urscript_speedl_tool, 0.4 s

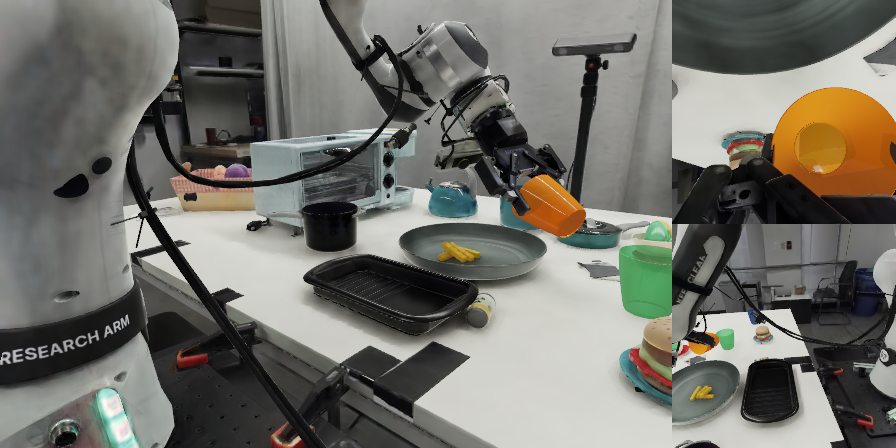R 315 161 646, 31 73 -61, 92 -7 38, 77. Camera 279, -1 26 96, 100 4 0

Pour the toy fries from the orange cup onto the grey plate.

speedl(in_tool([-0.041, 0.040, 0.030, 0.11, 1.11, 0.21]), a=5)
rq_move(146)
